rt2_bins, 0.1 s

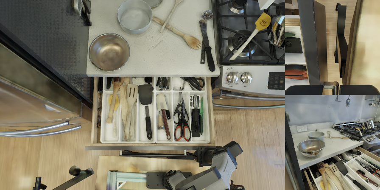R 104 -123 -18, 4 6 -100, -100 1 -4, 0. Camera 149 123 1022, 23 0 -97, 0 -100 1

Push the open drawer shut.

0 129 128 126 128 128 127 255
